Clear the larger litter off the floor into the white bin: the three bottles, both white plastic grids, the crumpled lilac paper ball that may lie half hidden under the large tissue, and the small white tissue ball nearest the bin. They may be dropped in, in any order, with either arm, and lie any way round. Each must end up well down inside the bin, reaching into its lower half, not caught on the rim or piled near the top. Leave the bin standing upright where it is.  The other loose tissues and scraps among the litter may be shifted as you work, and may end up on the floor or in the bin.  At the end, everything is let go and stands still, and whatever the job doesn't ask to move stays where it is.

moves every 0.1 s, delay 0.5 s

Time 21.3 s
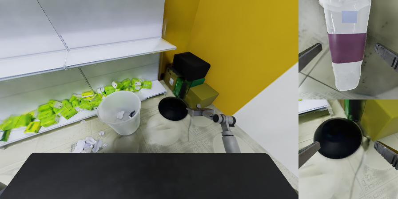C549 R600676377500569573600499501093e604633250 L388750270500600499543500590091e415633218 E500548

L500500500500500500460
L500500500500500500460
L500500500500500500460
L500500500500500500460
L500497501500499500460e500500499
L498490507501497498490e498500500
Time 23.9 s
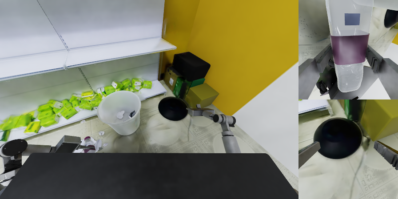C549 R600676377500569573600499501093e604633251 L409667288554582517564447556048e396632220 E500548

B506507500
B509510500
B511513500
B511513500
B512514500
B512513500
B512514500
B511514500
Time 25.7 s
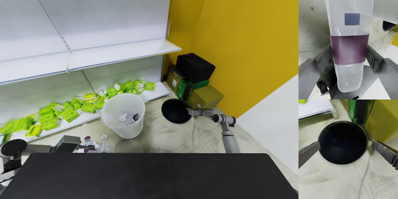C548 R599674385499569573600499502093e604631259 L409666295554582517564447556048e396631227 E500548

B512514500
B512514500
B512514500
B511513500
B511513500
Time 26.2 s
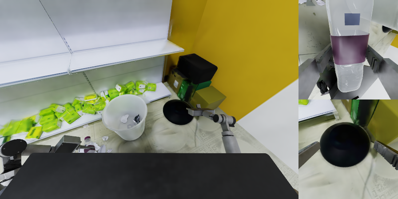C549 R598677380500569573600499501093e602634253 L407668290554582516564447555048e393634223 E500548

B511513500
B511513500
B512514500
B512514500
B512514500
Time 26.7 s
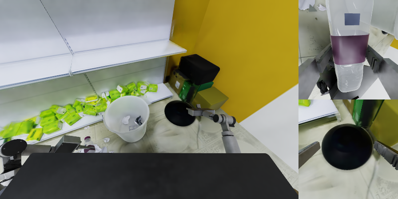C548 R600675380499569573600499502093e605632253 L410667289554582517564447556048e397632221 E500548

B511514500
B511513500
B511513500
B511513500
B512513500
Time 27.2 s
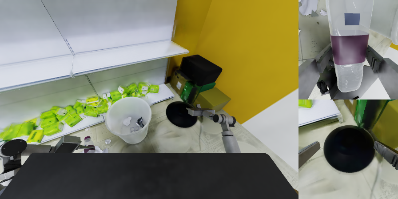C549 R596676381499569573600499502093e602633254 L406667290554582517564447556048e393632222 E500548

B512514500
B512514500
B511514500
B511514500
B511513500
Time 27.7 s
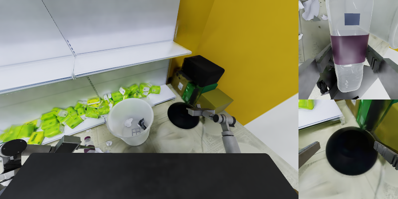C548 R602676381500569573600499501093e607633254 L412668292554582516564447555048e398633224 E500548

B511513500
B511513500
B508510500
B505506500
hold
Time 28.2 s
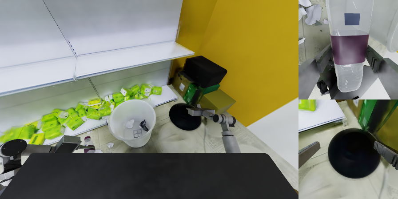C549 R597676378499569573600499502093e603633252 L407668287554582517563447556048e394633218 E500548

hold
hold
hold
L508495516506504499490e500501508
L528481557520514496490e497504532
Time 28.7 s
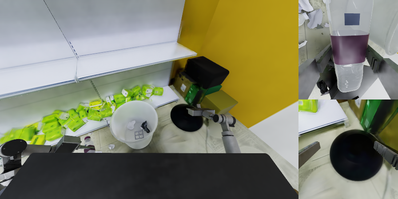C549 R598679379500569573600499502093e603636252 L408670289554582517564447556048e394635223 E500548

L552459597534525493490e494504560
L569436613543531494490e493499578
L573424603544530497490e494491580
L563428576537525499490e495486567
L540452543524515499490e497488542
L514480516509505499490e499495515
L502497502
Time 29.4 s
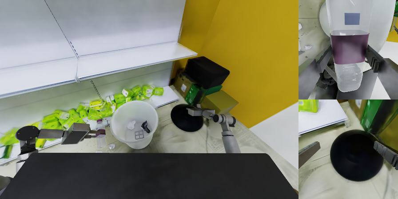C549 R598679379500569573600499502093e603636252 L429654325568566530569428501048e393636240 E500548

hold
hold
hold
L501495500500500500533
L500490500500500500533
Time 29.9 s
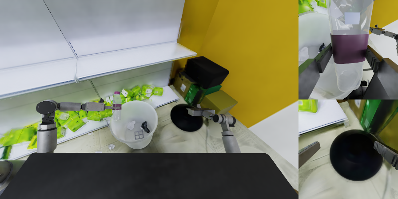C549 R598679379500569573600499502093e603636252 L447633346578553535563435458047e391632263 E500548

L500493501500500500527
L500498501500500501514
hold
hold
hold
hold
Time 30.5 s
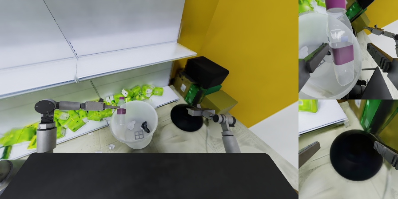C549 R598679379500569573600499502093e603636252 L447631346578553534563434458078e391631264 E500548

L493508504498497500500e500502496
L473530513493488500500e501505487
L445560519487478501500e502508475
L416591512481469502500e502509466
L392618490476464505500e502509458
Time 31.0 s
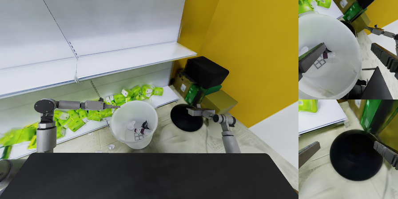C549 R598679379500569573600499502093e603636252 L447630346577553534563435458079e391632263 E500548

L375636454471462509500e503507454
L428580462483478506500e502504472
L428578437482479507500e503502470
L390612384472469512500e504501457
L432571414481481508500e502500471
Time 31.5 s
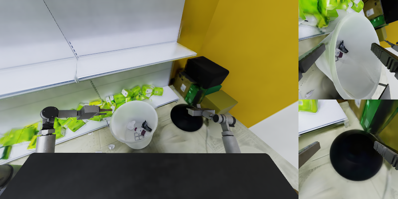C549 R598679379500569573600499502093e603636252 L411669351555568548574433510079e391635251 E500548

L444554404482484508500e502498473
L426567355475478511500e504496464
L459539402483487506500e502497477
L472523417487491505500e502497481
L467523398484489507500e503496478
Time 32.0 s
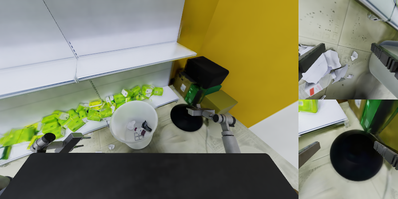C549 R597679380499569573600499502093e603636253 L364718309522592533564461567079e393636232 E500548

L480514422488492505500e502496483
L494504474496498502500e501499494
L499500495
hold
hold
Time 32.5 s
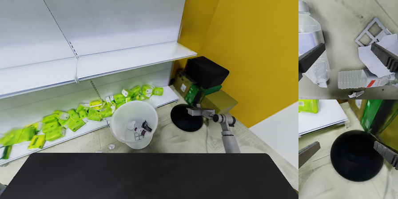C549 R598678379499568573600499502093e603636253 L339740251502600502546497589079e394635220 E500548

hold
L502508501e498501503
L505525500e496501509
L507535498e494502513
L506527498e495501511
L502511500e497500505
hold
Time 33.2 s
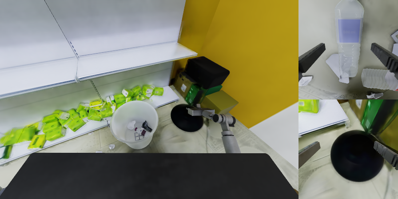C549 R598678379499568573600499502093e603636253 L338744244500600499544501590079e394634218 E500548

hold
hold
hold
L500500500500499500460
L500500500500499500460
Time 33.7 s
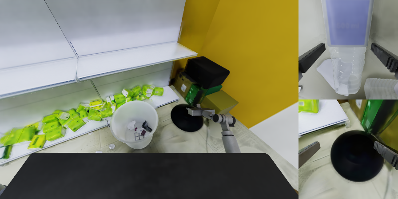C549 R598678379499568573600499502093e603636253 L340753244500600499544501590079e393635220 E500548

L500500500500500500460
L500500500500500500460
L500500500500500500460
L500500499500500500460
L498495501500503500460e498499498
L493484503499511499490e495498495
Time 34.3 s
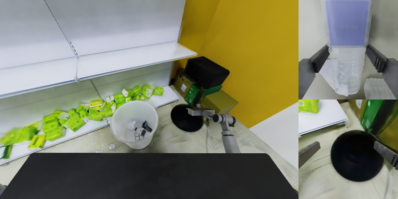C549 R598678379499568573600499502093e603636253 L340753244500600499544500590050e393635221 E500548

L487471506497522499490e491497492
L484460506496529500490e489495488
L487454505495532499490e488494486
L491453502494533498490e487493487
L494455501494531498490e488493488
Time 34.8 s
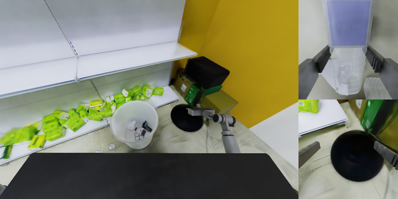C549 R598678379499568573600499502093e603636253 L338748245501600498555501584050e391634219 E500548

L497464499495524499490e491495490
L499478498497514499490e495497494
L500492498498505500490e498499498
hold
hold
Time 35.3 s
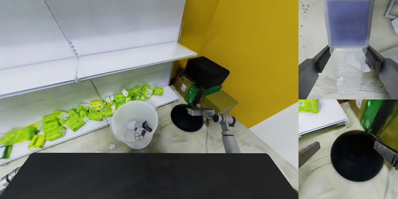C549 R598678379499568573600499502093e603636253 L333726248500599489590504542050e386632214 E500548

hold
hold
L505499515503504499490e499501503
L519494556510514496490e497503512
L540483604519527492490e494505524
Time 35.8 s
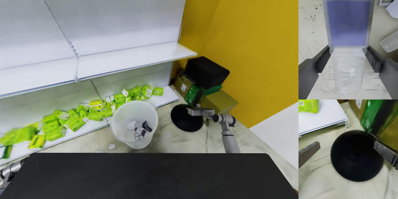C549 R598678379499568573600499502093e603636253 L332720248499599487595505529050e383631215 E500548

L566464639527539490490e492506534
L593439653533548491490e491505542
L559459587520528495490e495503526
L573445577521531495490e494501530
L624403600535553494490e491499546
L580432560523533496490e494499530
L582430533522533497490e495497530
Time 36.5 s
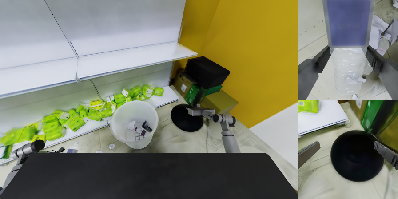C549 R598678379499568573600499502093e603636252 L361705305516596523595491470050e381632225 E500548

L622395525535551497490e493494542
L622390502537552497490e493491544
L596411478531544498490e494490538
L567438469523533499490e496492527
L536465477513519499490e498495516
